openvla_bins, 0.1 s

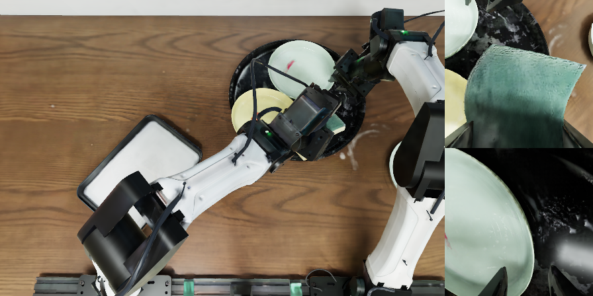R 292 -167 833, -22 9 97, 73 68 10, 30. L 201 -38 705, 58 -14 80, 71 57 -41, 54. Camera 789, -1 -33 -94

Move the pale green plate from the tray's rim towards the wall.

128 128 131 128 128 128 84 128 128 128 128 128 128 121
